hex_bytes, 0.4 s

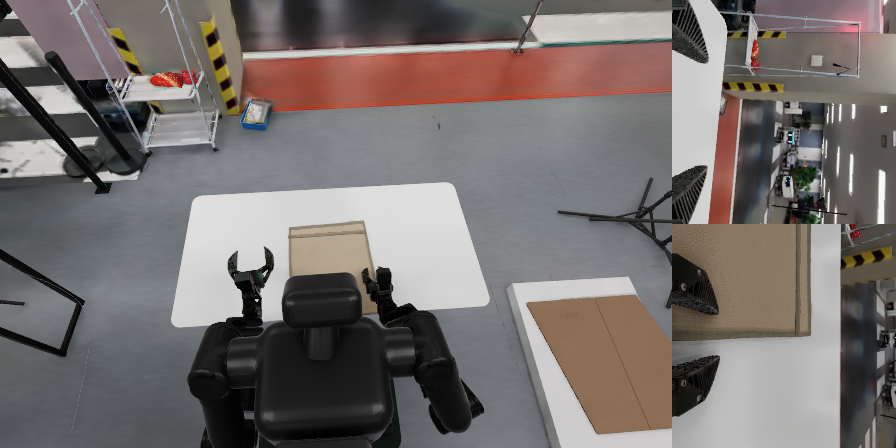R 152 1272 594, -9 50 86, 99 0 11, 43. L -302 1109 611, -16 3 99, 99 -5 16, 93. Camera 1284, 0 84 53, 100 0 0

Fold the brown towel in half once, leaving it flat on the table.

8107FB80A80280F7FFFFF800800800800800800000
